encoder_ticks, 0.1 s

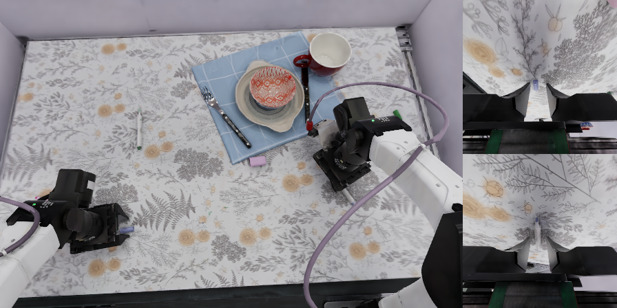R joints 6 109 71 -52 0 -23, 303 -282 17, 0 0 -100, 50 -87 0, 36. L joints -5 84 42 -49 0 -102, 216 253 14, -1 0 -100, 99 13 -1, 37. Camera 146 1 746, 32 -2 -95, -4 -100 0
2121,3289,2855,1455,2042,1784,36,1996,3002,2526,1491,2046,893,37

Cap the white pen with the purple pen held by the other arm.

2124,3293,2837,1464,2046,1776,36,1995,3001,2508,1505,2046,895,36
